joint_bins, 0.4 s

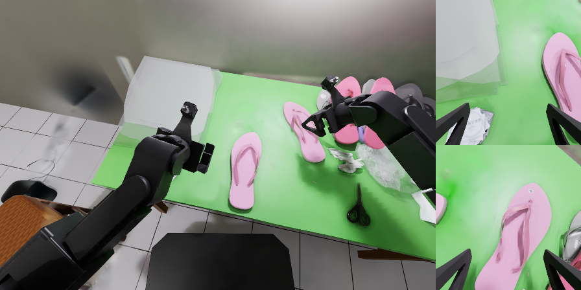R joints -20 41 25 -87 -45 19 58, 580 -275 99, 45 32 -83, 57 -82 0, 84. L joints 7 -21 -41 119 11 26 -74, 460 90 130, 57 -21 -80, -35 -94 0, 90. Torso joints 101. Base. Camera 216 28 569, 49 -1 -87, 1 -100 2

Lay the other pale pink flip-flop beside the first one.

128 128 128 129 128 128 128 218 128 128 128 129 129 128 128 229 128 128 128 128
